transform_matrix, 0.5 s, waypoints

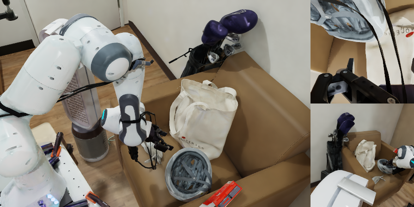R 536 -41 14, 68 -38 -63, 36 92 -16, 88. Camera 35 -584 1050, 42 54 -73, 79 -61 0
matrix: -0.642 0.362 0.676 0.536 0.122 0.918 -0.376 -0.041 -0.757 -0.159 -0.634 0.014; gripper: 0.088

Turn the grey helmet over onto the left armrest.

matrix: -0.505 0.343 0.792 0.612 0.022 0.923 -0.385 -0.073 -0.863 -0.177 -0.473 -0.086; gripper: 0.064
